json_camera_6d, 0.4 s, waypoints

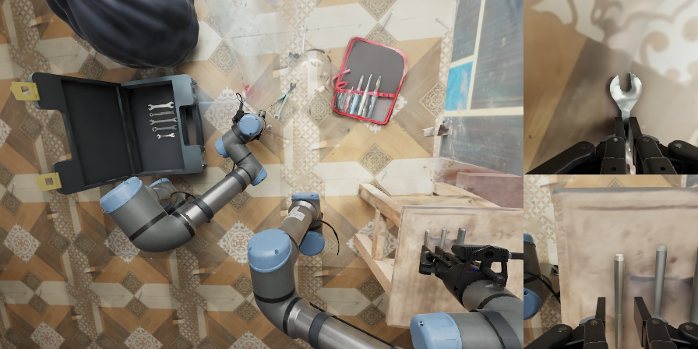R 431 195 625, 12 -19 97, 99 1 -12, 26. L -2 -228 1147, 12 -19 97, 24 -95 -21, 6. Camera 1175, -12 20 -97
{"right": {"position": [0.431, 0.195, 0.625], "rotation": [-0.008, -0.981, -0.192, 0.993, 0.015, -0.119], "gripper": 0.026}, "left": {"position": [-0.002, -0.228, 1.147], "rotation": [-0.964, -0.260, 0.065, 0.241, -0.947, -0.214], "gripper": 0.006}}

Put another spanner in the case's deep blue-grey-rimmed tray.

{"right": {"position": [0.431, 0.195, 0.625], "rotation": [-0.009, -0.981, -0.192, 0.993, 0.015, -0.119], "gripper": 0.026}, "left": {"position": [-0.008, -0.223, 1.112], "rotation": [-0.964, -0.259, 0.066, 0.239, -0.947, -0.214], "gripper": 0.000}}
